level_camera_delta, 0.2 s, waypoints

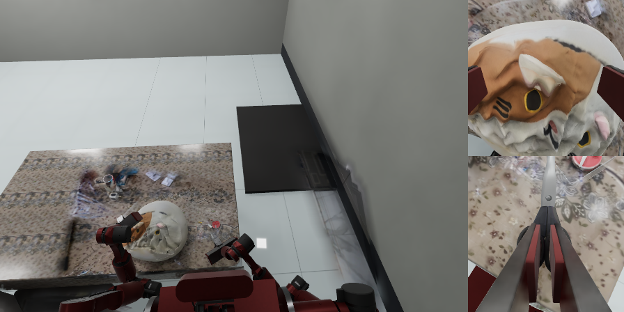R -82 1229 454, -27 86 43, 84 -1 54, 7. L -491 1087 512, -4 84 54, 76 -32 56, 92. Camera 1310, 0 75 66, 100 0 0

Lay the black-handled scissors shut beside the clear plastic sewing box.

R503501510500504501493 L500500500500500500500
